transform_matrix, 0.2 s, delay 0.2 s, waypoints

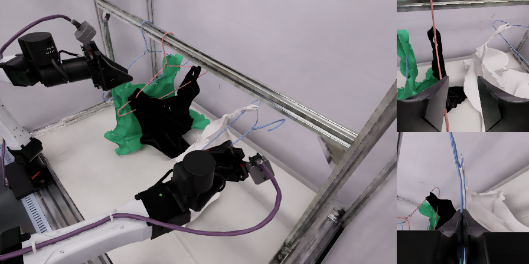R 383 -296 374, 99 17 1, 11 -56 -82, 4. L 304 37 452, 97 -26 1, -26 -96 5, 43. Camera 16 -552 820, 52 52 -68, 73 -68 4
right matrix: 0.133 0.106 0.985 0.383 -0.809 -0.563 0.169 -0.296 0.572 -0.820 0.011 0.374; gripper: 0.004
left matrix: 0.000 -0.260 0.966 0.304 0.055 -0.964 -0.260 0.037 0.998 0.053 0.014 0.452; gripper: 0.043

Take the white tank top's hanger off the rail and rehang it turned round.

right matrix: 0.185 0.248 0.951 0.293 -0.701 -0.644 0.304 -0.292 0.688 -0.723 0.055 0.415; gripper: 0.000
left matrix: 0.011 -0.751 0.660 0.270 0.135 -0.653 -0.745 -0.008 0.991 0.097 0.094 0.485; gripper: 0.044
